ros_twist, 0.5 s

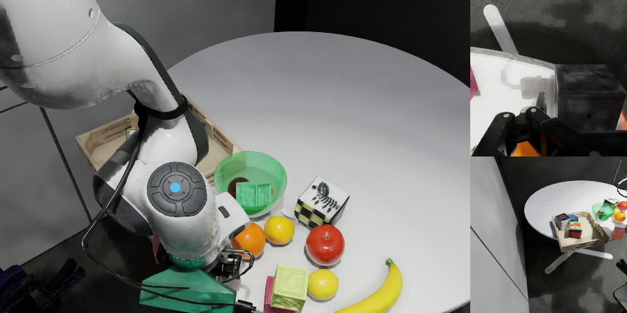R 427 -122 28, 18 10 -98, -47 88 0, 79. Camera 162 -402 746, 54 42 -73, 62 -79 0

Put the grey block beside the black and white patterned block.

twist: {linear: {x: 0.001, y: -0.001, z: -0.003}, angular: {x: 0.00, y: 0.00, z: 0.00}}
gripper: {position: 0.034}
